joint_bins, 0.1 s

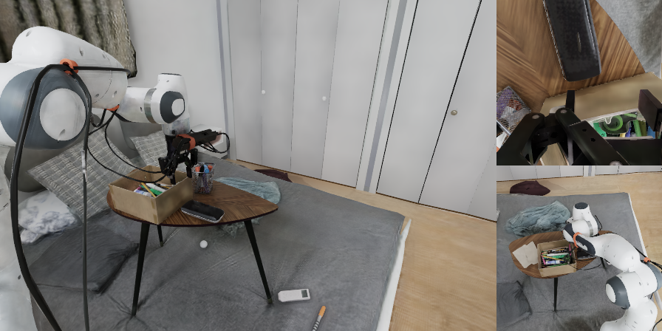R joints -25 9 35 -108 -5 114 -61, 580 88 144, 0 1 -100, -96 28 0, 65. Camera -84 -475 567, 83 38 -41, 42 -91 -1

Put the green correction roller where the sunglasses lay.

132 131 129 131 126 127 137 187
